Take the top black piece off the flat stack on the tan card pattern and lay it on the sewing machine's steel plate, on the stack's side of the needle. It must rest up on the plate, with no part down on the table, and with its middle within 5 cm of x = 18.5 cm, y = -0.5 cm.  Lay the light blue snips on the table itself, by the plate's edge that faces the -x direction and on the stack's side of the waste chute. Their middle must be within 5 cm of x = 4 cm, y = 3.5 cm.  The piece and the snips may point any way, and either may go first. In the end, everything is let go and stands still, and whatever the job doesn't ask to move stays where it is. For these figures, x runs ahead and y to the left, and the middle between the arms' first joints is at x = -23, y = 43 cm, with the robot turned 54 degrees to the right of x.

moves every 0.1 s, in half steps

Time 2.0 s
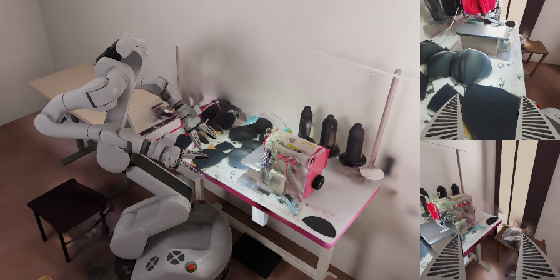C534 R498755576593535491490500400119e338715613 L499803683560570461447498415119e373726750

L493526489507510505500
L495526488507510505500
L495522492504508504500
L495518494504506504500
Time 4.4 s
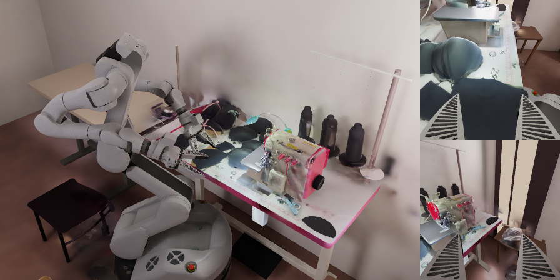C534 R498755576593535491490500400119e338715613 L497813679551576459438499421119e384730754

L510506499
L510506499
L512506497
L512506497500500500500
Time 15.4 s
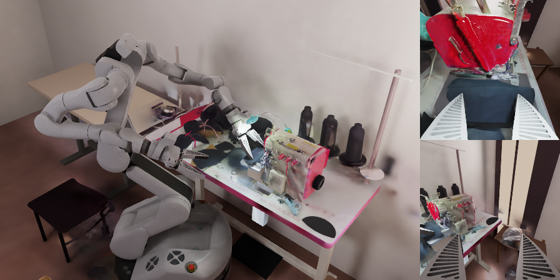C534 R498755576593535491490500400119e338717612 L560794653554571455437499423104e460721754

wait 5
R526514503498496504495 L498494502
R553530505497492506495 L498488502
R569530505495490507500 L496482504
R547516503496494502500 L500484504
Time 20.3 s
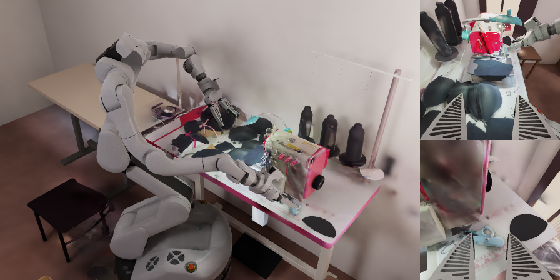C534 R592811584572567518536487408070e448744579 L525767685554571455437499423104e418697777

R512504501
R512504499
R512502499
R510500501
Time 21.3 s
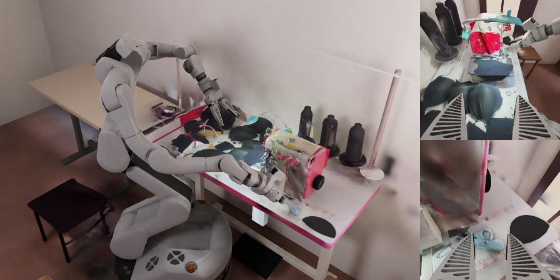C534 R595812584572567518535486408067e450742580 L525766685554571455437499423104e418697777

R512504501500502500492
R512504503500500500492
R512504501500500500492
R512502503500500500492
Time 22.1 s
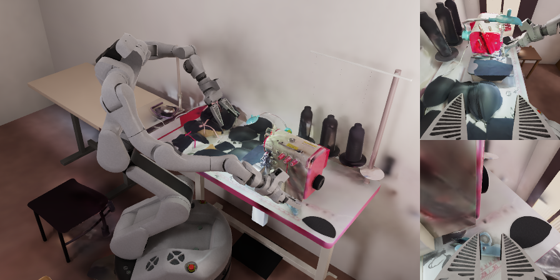C534 R599814585572567517534487407041e455739583 L525766685554571455437499423104e418697777

R512502501498500498492
R512504501498502500492
R512504503500502500492
R512504503500500500492
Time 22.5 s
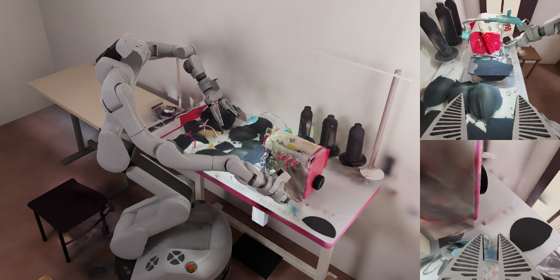C534 R602815585573567516533486407028e458738585 L525766685554571455437499423104e418697777

R512504501500500500493
R514502501
R508506503
R504508502
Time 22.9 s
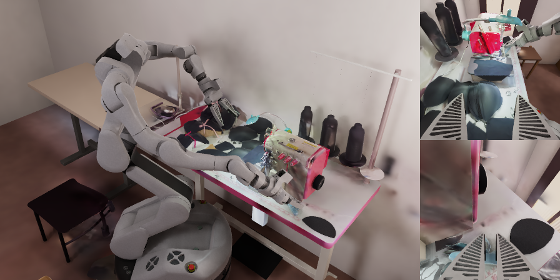C534 R603817585573567516533486407022e460735586 L525766685554571455437499423104e418697777

R500510500
R500508500
R500508500
R502508500
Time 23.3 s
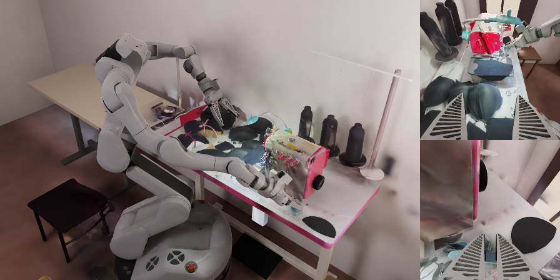C534 R603819585573567516533486407022e461735587 L525766685554571455437499423104e418697777

R502508500
R502506500
R500506500
R500506500
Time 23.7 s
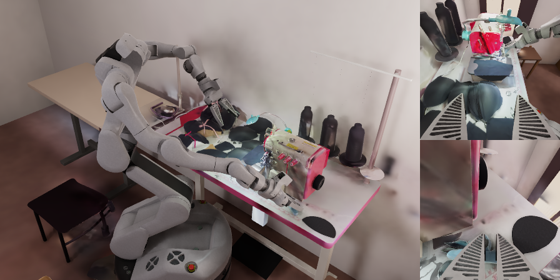C534 R603820585573567516533486407022e462734587 L525766685554571455437499423104e418697777

R500508500
R500510500
R500500500
R500500500
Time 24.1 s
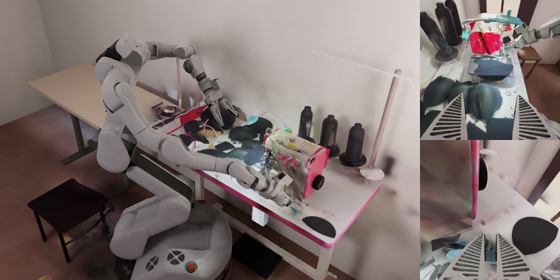C534 R604820585573566516533486407022e463733588 L525766685554571455437499423104e418697777

hold
hold
hold
R498500500
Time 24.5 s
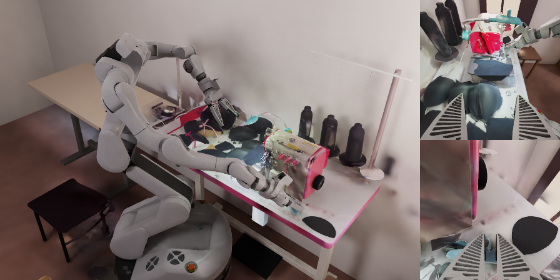C534 R604820585573567516533486407022e463733588 L525766685554571455437499423104e418697777

R500498500500500498495
R498500500500500500495
R498504498500500500492
R500502496500500500493
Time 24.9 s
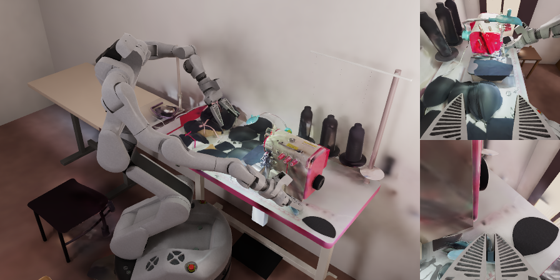C534 R604820585573566516533486407012e462734588 L525766685554571455437499423104e418697777

R500500498500500500494
R500498500500500500495
R500498500500500500495
R498502498500500500495
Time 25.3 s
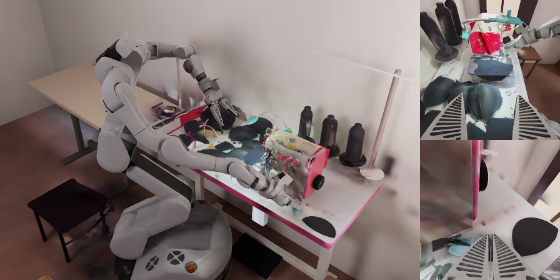C534 R604819585573566516533486407005e462734588 L525766685554571455437499423104e418697777

hold
hold
R493480495502500500506
R487460489
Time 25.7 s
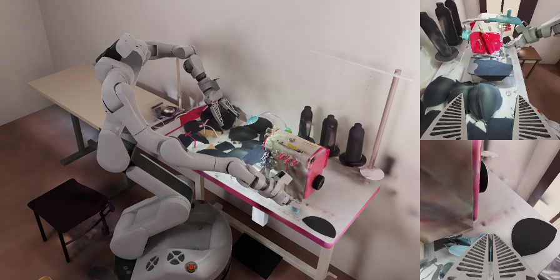C534 R604817585573566516534486407005e460735586 L525766685554571455437499423104e418697777

R471452475
R459456470
R470478479
R485498493
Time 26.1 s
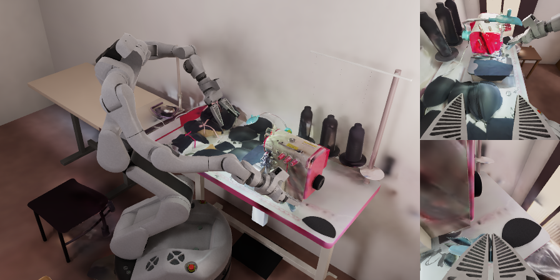C534 R598810580573566516533485407005e453740581 L525766685554571455437499423104e418697777

R496502502
hold
hold
R474496517502498500500
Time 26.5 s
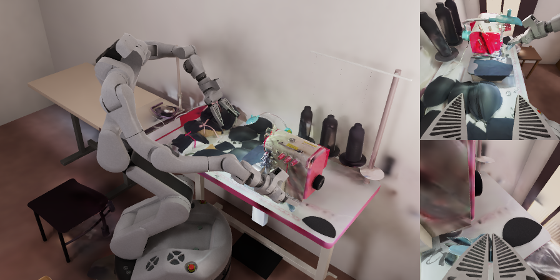C534 R598809581573566516534486407005e452741580 L525766685554571455437499423104e418697777

R447494530502496502500
R429500537500494502500
R452504525
R457506531500496502500
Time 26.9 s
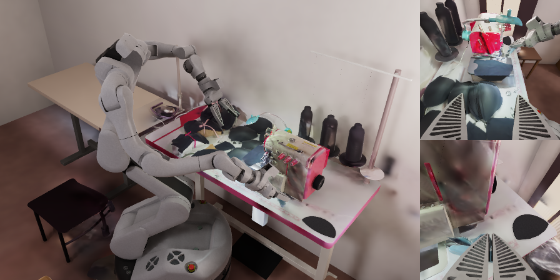C534 R588808586572566519537486408005e443746579 L525766685554571455437499423104e418697777

R452502541500496502500
R445502550500494500500
R461506532
R461506532500496500500
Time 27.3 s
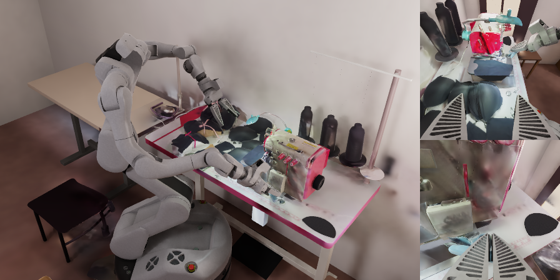C534 R579808595572566522540487409005e434750579 L525766685554571455437499423104e418697777

R454504541500496500500
R445504550500494500500
R459506534
R459508534498496502500
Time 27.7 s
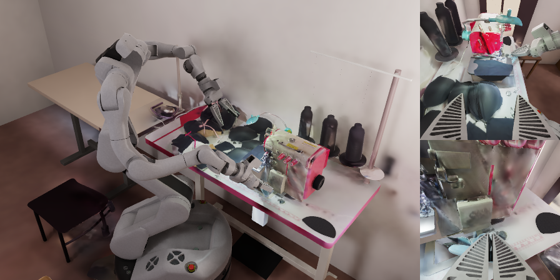C534 R571808603571566525543487411005e427753580 L525766685554571455437499423104e418697777

R452506539498494500500
R441506550498492500500
R459508530
R459508530498496500500
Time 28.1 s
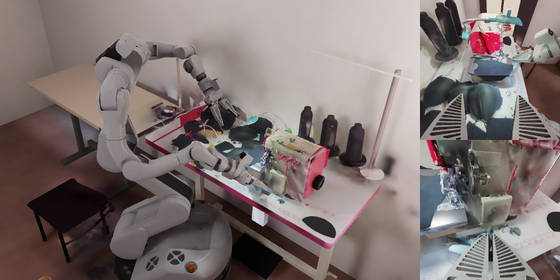C534 R562808611570566527546487412005e420755581 L525766685554571455437499423104e418697777

R451506535498496500500
R439510549500494500500
R459508530
R457510531498496500500
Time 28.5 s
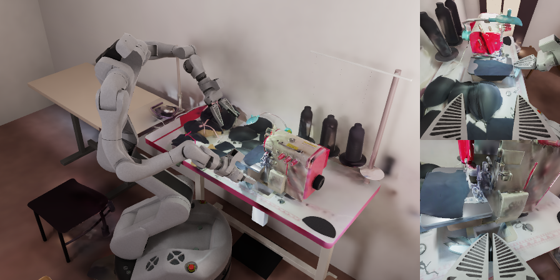C534 R552809619569566529549487414005e412756582 L525766685554571455437499423104e418697777

R452508539498494500500
R444514546500492500500
R466510524
R476516523
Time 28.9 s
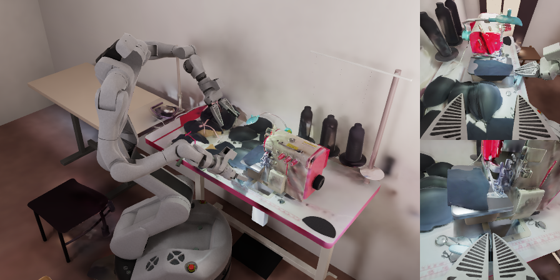C534 R544812625568566532552487416005e405756582 L525766685554571455437499423104e418697777

R480518524
R477520531
R484518522
R488512517
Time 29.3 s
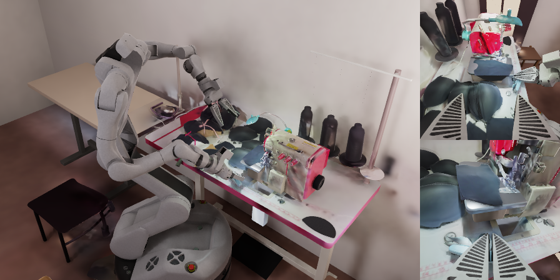C534 R541815630568566532552487416005e402756584 L525766685554571455437499423104e418697777

R493514511
R497514508
R497514506
R497512506
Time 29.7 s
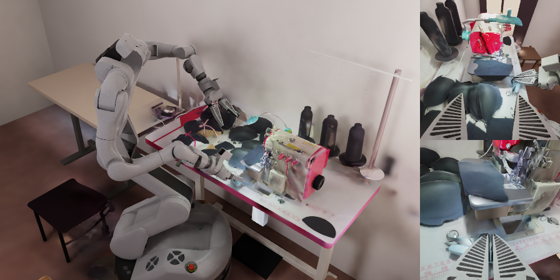C534 R539817631568566532552487416005e401756585 L525766685554571455437499423104e418697777

R497512506
R498510504
R498510504
R500506504
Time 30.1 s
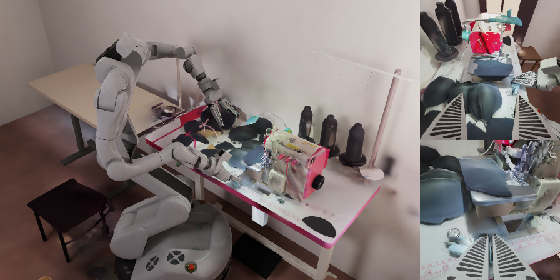C534 R539819632568566532552487416005e400756586 L525766685554571455437499423104e418697777

R500502504
hold
hold
hold
R500500500498500500514
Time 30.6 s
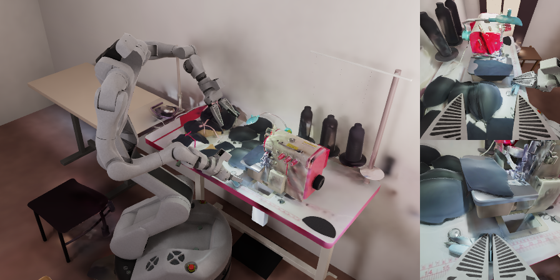C534 R539820632568566532552487416007e400756586 L525766685554571455437499423104e418697777

R500500500498500500514
R502500500500500500510
hold
hold
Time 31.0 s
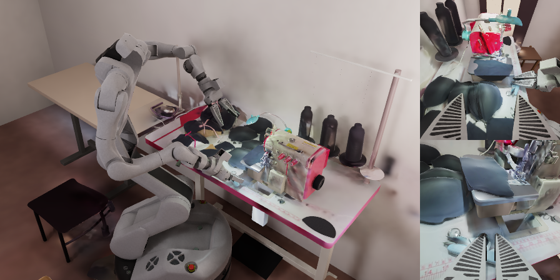C534 R539820632568566532552487416017e400756586 L525766685554571455437499423104e418697777

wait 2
R496468496
R493436495
R485422475
R476428460
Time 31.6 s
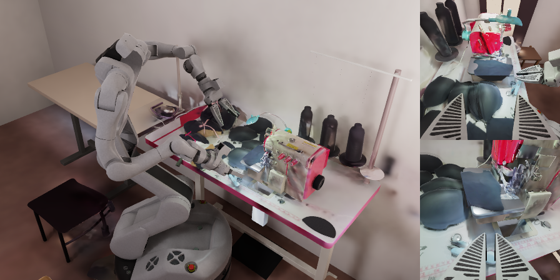C534 R537807629568566532552487416018e400756583 L525766685554571455437499423104e418697777

R464436447498500500500
R458440442
R457442438
R456444440
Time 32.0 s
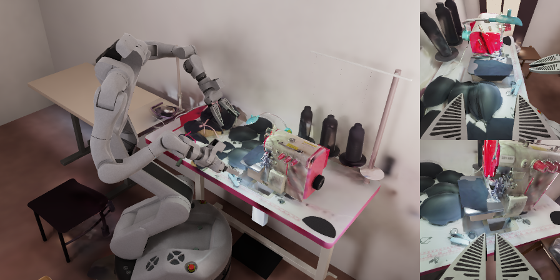C534 R531794617568566531552486416018e396754576 L525766685554571455437499423104e418697777

R470468467
R485494491
R494504503
R496502502
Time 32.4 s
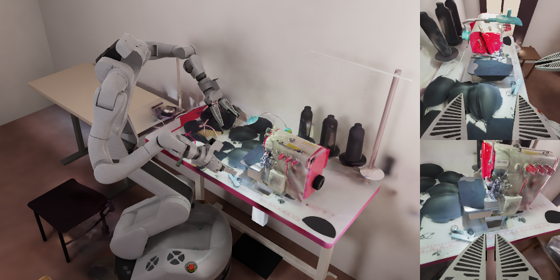C534 R529792614568566531552486416018e394753573 L525766685554571455437499423104e418697777

R496500502
R496500502
hold
hold
hold
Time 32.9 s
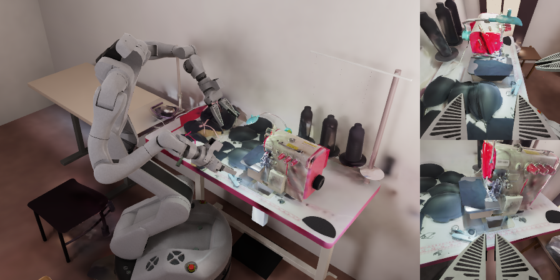C534 R528792614568567531552486416018e394753573 L525766685554571455437499423104e418697777

hold
hold
hold
hold
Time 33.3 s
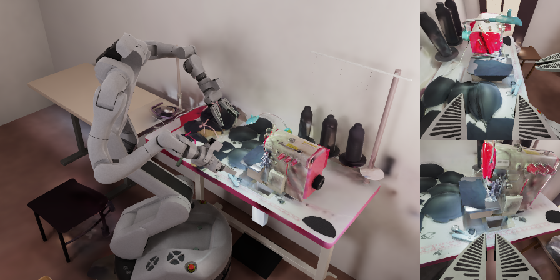C534 R528792614568567531552486416018e394753573 L525766685554571455437499423104e418697777

hold
hold
hold
hold
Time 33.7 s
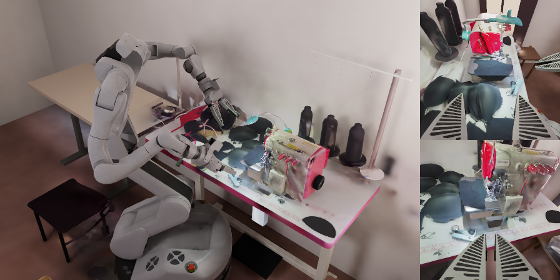C534 R528792614568567531552486416018e394753573 L525766685554571455437499423104e418697777

hold
hold
hold
hold
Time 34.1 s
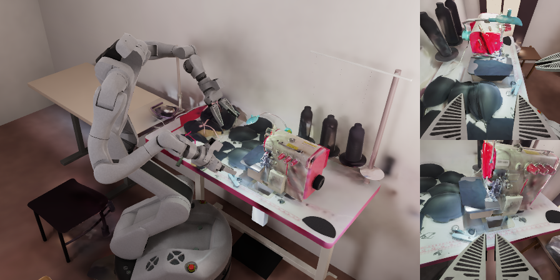C534 R528792614568567531552486416018e394753573 L525766685554571455437499423104e418697777

done
